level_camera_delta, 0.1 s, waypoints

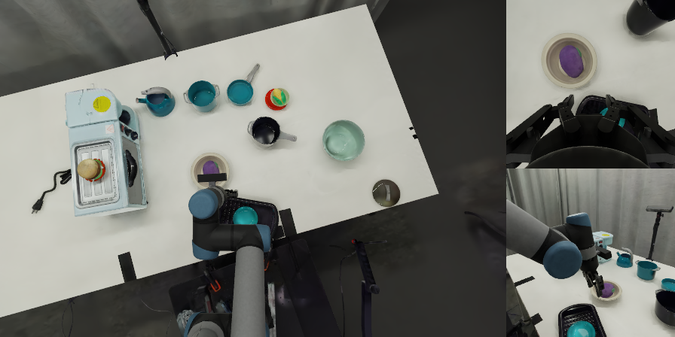R -120 1029 70, 6 98 17, 100 -7 5, 67. Camera 1138, 0 99 16, 100 0 0

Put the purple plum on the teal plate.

R454481575482467503518
